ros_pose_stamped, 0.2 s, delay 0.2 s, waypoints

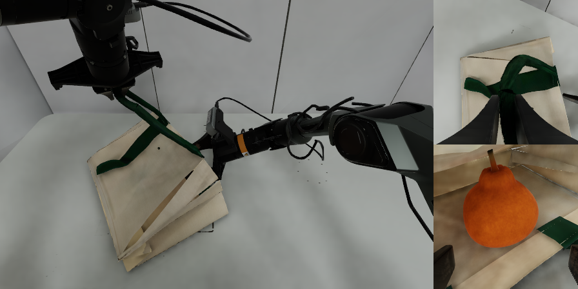R 430 64 45, 1 91 -42, 100 -3 -3, 99. L 397 185 272, 49 29 -82, 48 -88 -3, 13. Camera 15 -12 496, 73 2 -69, 2 -100 -1
right_pose: {position: {x: 0.4304, y: 0.0640, z: 0.0451}, orientation: {x: -0.610, y: -0.582, z: -0.375, w: 0.385}}
right_gripper: {position: 0.0989}
left_pose: {position: {x: 0.3975, y: 0.1850, z: 0.2722}, orientation: {x: -0.925, y: -0.231, z: -0.287, w: 0.085}}
left_gripper: {position: 0.0129}

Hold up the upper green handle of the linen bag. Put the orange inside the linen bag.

right_pose: {position: {x: 0.4415, y: 0.0046, z: 0.0680}, orientation: {x: -0.623, y: -0.560, z: -0.396, w: 0.376}}
right_gripper: {position: 0.0998}
left_pose: {position: {x: 0.3974, y: 0.1847, z: 0.2720}, orientation: {x: -0.925, y: -0.234, z: -0.287, w: 0.081}}
left_gripper: {position: 0.0072}
